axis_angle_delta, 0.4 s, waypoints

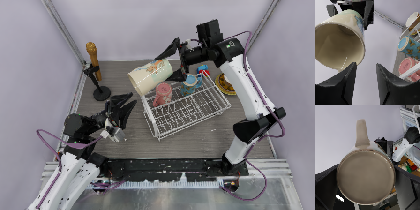R 291 6 416, 6 92 -38, -38 -33 -86, 79. L 194 120 359, 36 -91 21, -32 -33 -89, 34. Camera -113 16 856, 49 2 -87, -1 -100 -2

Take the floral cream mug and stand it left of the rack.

right position: 0.1 0.1 -0.3; rotation: -0.43 0.90 0.00 0.6; gripper: 6.0
left position: 0.0 0.0 0.0; gripper: 3.4
